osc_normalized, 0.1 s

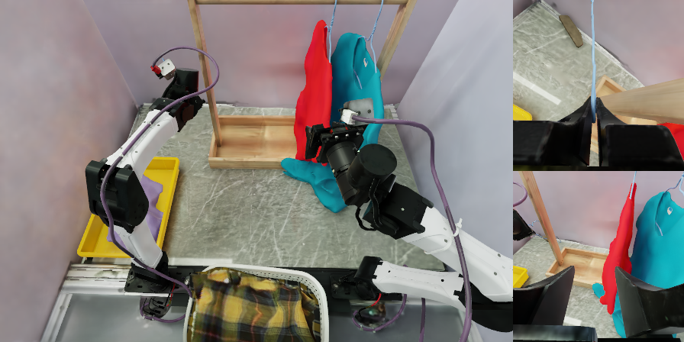R 245 -133 425, 97 23 7, 23 -97 0, 60. L 502 240 264, 84 31 -45, 48 -80 34, 3. Camera -185 -11 884, 56 4 -83, 3 -100 -2

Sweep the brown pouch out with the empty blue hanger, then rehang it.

[0.000, 0.000, 0.000, 0.000, 0.000, 0.000, -0.43, 0.000, -0.001, 0.003, 0.000, 0.000, 0.000, 1.00]
